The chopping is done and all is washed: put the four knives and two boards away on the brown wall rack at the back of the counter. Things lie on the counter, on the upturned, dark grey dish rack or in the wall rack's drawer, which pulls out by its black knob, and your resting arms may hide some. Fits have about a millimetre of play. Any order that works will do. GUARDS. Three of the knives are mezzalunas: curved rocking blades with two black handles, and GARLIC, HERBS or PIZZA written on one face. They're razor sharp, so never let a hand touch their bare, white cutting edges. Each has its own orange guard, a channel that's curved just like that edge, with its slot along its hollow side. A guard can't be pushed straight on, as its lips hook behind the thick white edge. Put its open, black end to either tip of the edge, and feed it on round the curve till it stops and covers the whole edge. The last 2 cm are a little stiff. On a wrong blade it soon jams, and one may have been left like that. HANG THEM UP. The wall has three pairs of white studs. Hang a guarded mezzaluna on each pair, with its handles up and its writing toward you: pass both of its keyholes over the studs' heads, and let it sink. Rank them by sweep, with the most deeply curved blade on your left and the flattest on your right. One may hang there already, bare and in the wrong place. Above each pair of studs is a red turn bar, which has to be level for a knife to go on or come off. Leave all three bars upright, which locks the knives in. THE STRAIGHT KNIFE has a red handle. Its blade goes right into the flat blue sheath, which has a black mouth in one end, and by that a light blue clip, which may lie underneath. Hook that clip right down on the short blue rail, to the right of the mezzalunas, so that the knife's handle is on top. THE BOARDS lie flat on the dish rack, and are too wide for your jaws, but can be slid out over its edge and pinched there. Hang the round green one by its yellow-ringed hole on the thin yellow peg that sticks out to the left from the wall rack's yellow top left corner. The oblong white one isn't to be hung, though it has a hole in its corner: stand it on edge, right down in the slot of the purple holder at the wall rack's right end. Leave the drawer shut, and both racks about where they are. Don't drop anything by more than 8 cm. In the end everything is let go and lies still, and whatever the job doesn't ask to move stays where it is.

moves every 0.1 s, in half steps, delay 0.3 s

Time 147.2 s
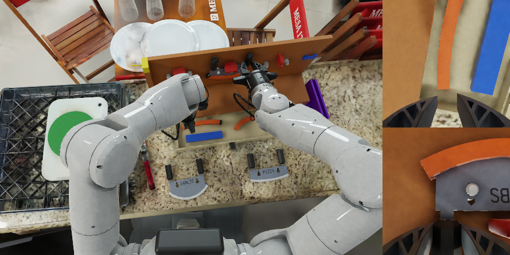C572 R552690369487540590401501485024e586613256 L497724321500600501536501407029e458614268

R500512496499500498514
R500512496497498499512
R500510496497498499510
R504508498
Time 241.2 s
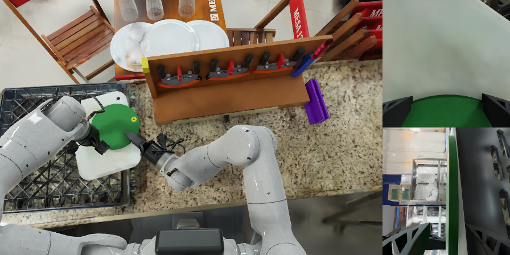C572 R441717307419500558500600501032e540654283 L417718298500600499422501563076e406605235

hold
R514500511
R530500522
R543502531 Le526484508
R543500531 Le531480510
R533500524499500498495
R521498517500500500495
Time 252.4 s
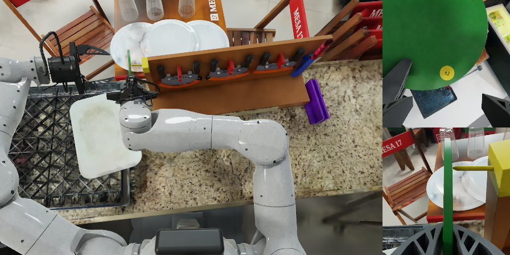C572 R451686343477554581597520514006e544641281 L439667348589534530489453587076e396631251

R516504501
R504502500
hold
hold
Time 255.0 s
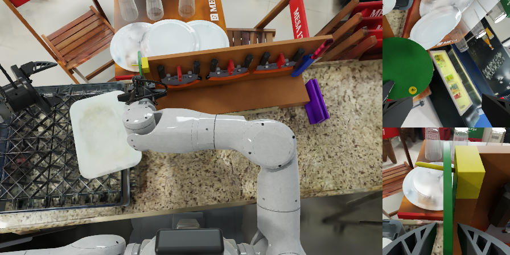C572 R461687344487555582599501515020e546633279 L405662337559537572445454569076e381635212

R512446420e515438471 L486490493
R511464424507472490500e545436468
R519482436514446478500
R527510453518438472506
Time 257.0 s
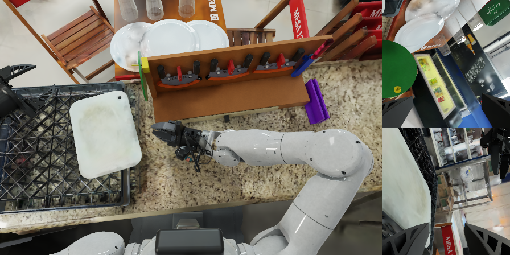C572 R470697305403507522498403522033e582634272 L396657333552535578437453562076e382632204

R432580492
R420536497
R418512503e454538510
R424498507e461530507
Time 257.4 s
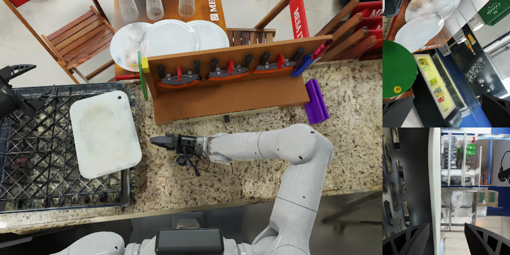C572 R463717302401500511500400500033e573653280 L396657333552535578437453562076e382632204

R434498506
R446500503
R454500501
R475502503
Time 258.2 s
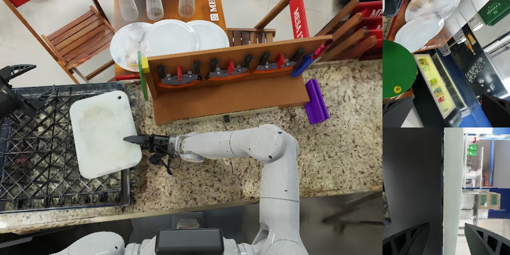C572 R441720303401500510500400500033e558662283 L396657333552535578437453562076e382632204

R499502498498500501466
R499502498498500501466
R500500500500500500480
hold
R500500500500500500495
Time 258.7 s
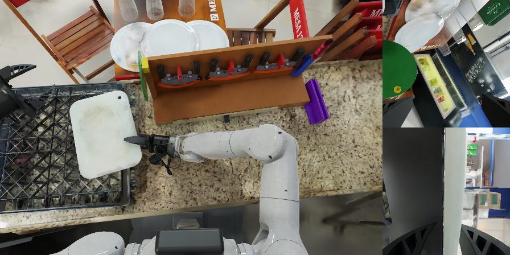C572 R441720303401500510500400500020e558662283 L396657333552535578437453562076e382632204

R500500500500500500495
R500490500
R500480500
R517442484510494498495
R535410471519490493495
R560396472531484486495
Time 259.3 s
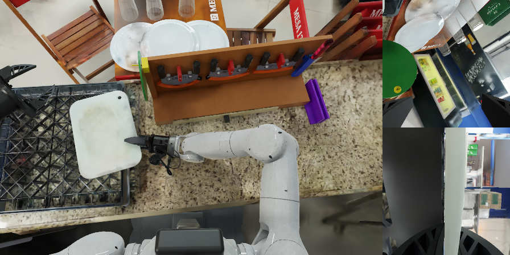C572 R441719303401500510500400501005e559660283 L396657333552535578437453562076e382632204

R576398474539480480495
R585404485542480476495e580378439
R591414487541480474495e580394426
R597420495540484473495
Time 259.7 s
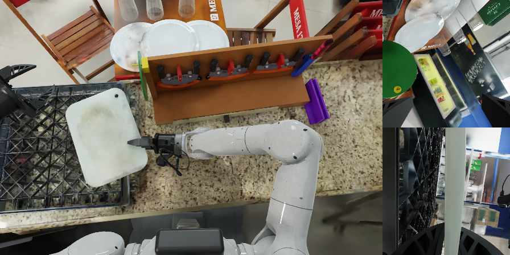C572 R449703297400508501492402484005e568642279 L396657333552535578437453562076e382632204

R599424496540484468495
R605430498539488465495
R610432500539492465495
R616436499535496462495e572468379
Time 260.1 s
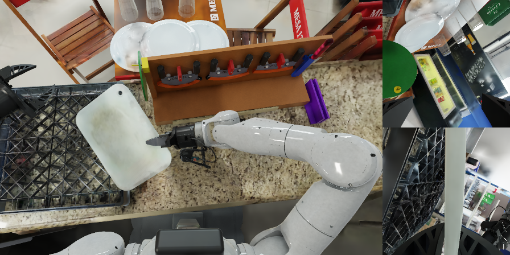C572 R468687293405531491477414454005e583620264 L396657333552535578437453562076e382632204

R621438499533502461495e570488380
R621440499530506464495
R622446497527508463495
R626454497523514465495
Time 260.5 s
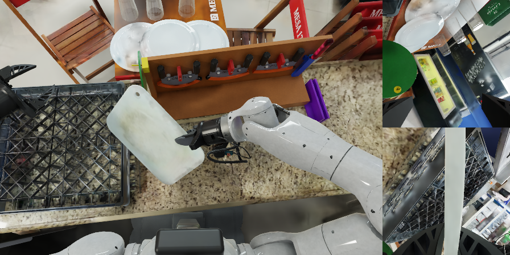C572 R493676292420560496458439433005e595608240 L396657333552535578437453562076e382632204

R626456497522518466495
R627464494516520468495
R628466496515522471495e482490394
R629474498512526474495e449468389
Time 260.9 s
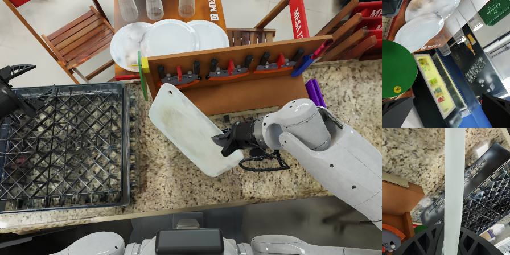C572 R520666291441579514439467428005e603608217 L396657333552535578437453562076e382632204

R637480496510530473495
R638486498505530478495
R635488502505528482495e464490446
R636496508504526485495
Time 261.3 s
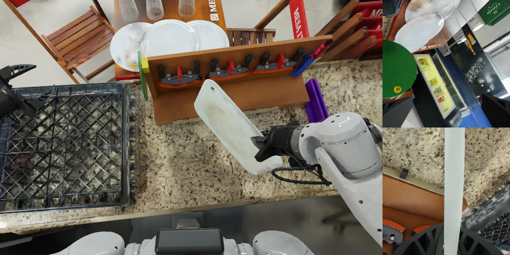C572 R547661290463588529423488437005e600607197 L396657333552535578437453562076e382632204

R636500512502524490495
R632506523500518496495e489486509
R629508531500514500495e482474528
R633516536497514499495
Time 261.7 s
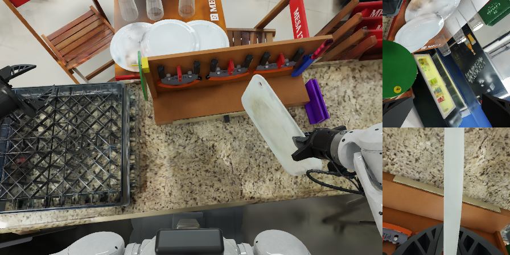C572 R572660290480591537413501451005e595606187 L396657333552535578437453562076e382632204

R630520544500512500495
R621526557499512503495e513488582
R616528565499514503495e509490597
R613530573496518500495
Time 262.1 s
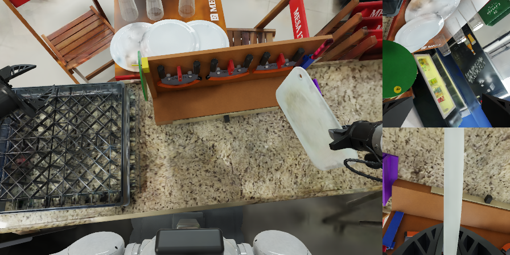C572 R602662297487591538408503461005e595603194 L396657333552535578437453562076e382632204

R604530582496520502495
R586536595499520503495
R572538603499520503495
R546542586499514503495e502538605
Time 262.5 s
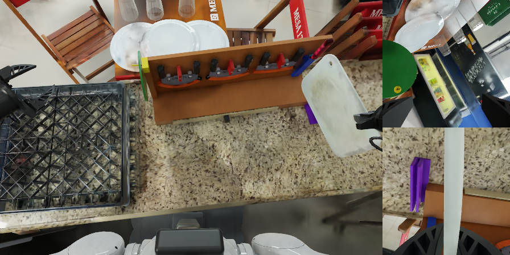C572 R625668311490592538404501471005e599604214 L396657333552535578437453562076e382632204

R525542568501510502495e494530578
R511524534
R502506510
R502496504
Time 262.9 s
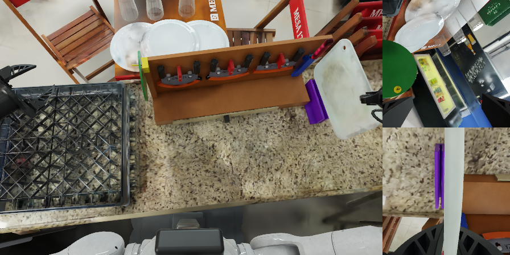C572 R637676330492592539401499483005e602611235 L396657333552535578437453562076e382632204

R499496503
R499496503
R499496503
hold
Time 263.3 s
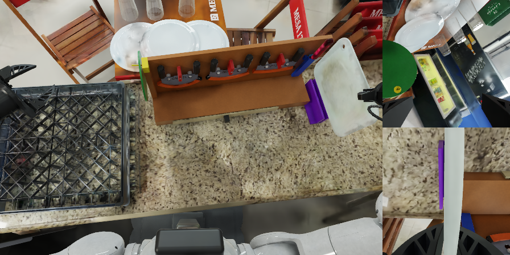C572 R638679332493592538401499485005e601613239 L396657333552535578437453562076e382632204

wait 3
R499514507
R499528516501500497495
R500534515
R498534510
R500536504
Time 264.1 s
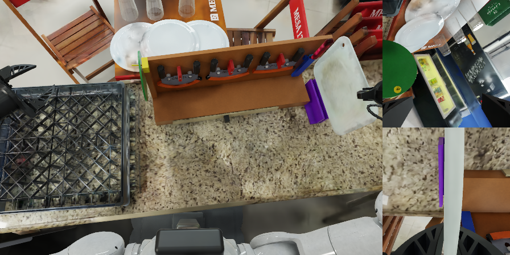C572 R638679334494592539401500484005e601614239 L396657333552535578437453562076e382632204

R499540503
R500548500
R501554497
R500550496
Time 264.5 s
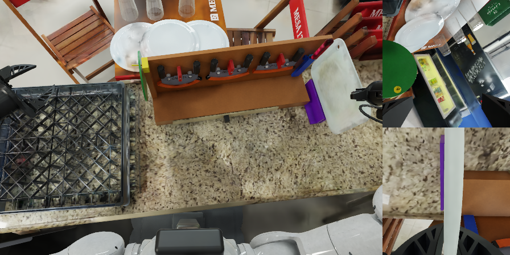C572 R638686336494592540401501484005e602616241 L396657333552535578437453562076e382632204

R500544496
R499526498
R501512497
hold
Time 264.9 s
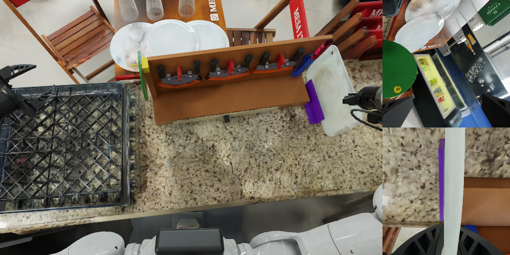C572 R638695336494592540401501484005e604618241 L396657333552535578437453562076e382632204

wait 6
R500500500500500500515
R500500500500500500515
R500502500500500500512
hold
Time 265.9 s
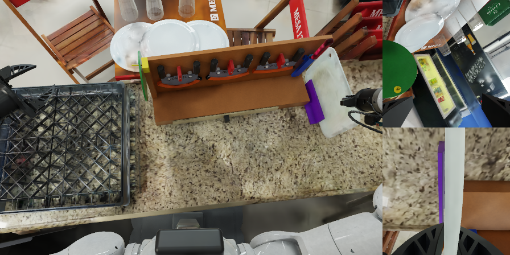C572 R638697336494592539401500484005e605619242 L396657333552535578437453562076e382632204

hold
hold
hold
R500496496500500500518
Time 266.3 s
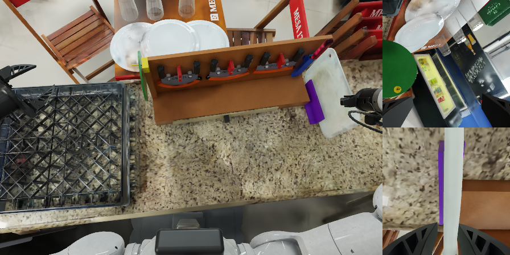C572 R638697336494592540401500484019e605619241 L396657333552535578437453562076e382632204

R499490494500500500518
R503462483500500500528
R505440473500500500520
R508416461502500499521
R511408447500500500512
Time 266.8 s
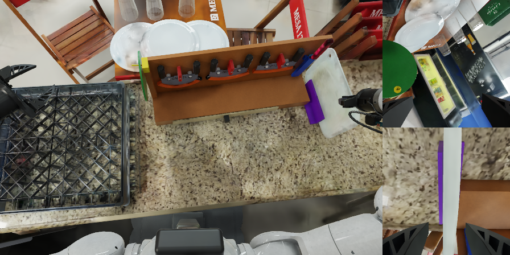C572 R638696335494592540401500484040e605618240 L396657333552535578437453562076e382632204

R515420423501502497510
R519438403501502497505
R517462398
R516474405e482472427
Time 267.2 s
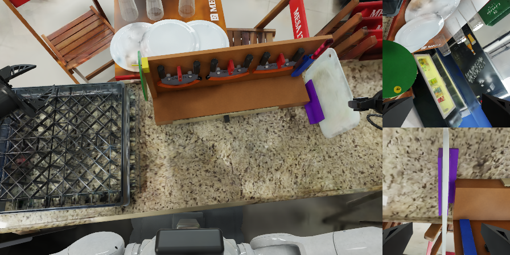C572 R639680325493592540401500484065e603612231 L396657333552535578437453562076e382632204

R507488444e485482463
R504494480
hold
hold
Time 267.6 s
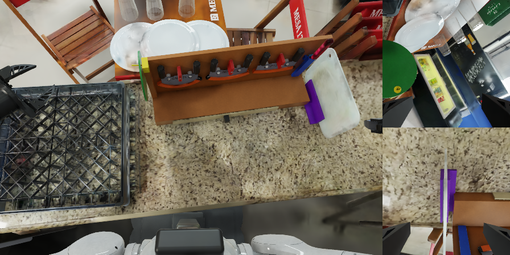C572 R642672307494592540401501484068e601606216 L396657333552535578437453562076e382632204

hold
hold
hold
hold
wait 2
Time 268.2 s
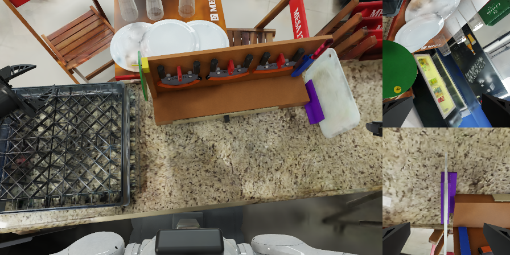C572 R643672306494592540401501484068e600605215 L396657333552535578437453562076e382632204

hold
hold
hold
hold
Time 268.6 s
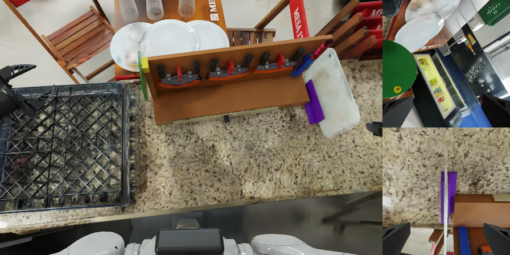C572 R643672306494592540401501484068e600605215 L396657333552535578437453562076e382632204

hold
hold
hold
hold
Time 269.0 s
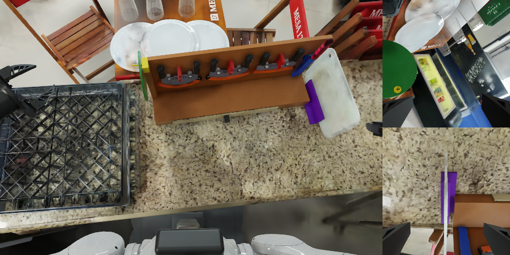C572 R643672306494592540401501484068e600605215 L396657333552535578437453562076e382632204

hold
hold
hold
hold
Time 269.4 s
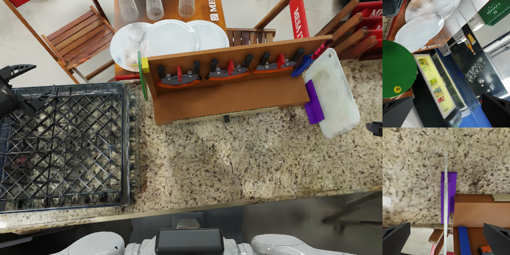C572 R643672306494592540401501484068e600605215 L396657333552535578437453562076e382632204

done
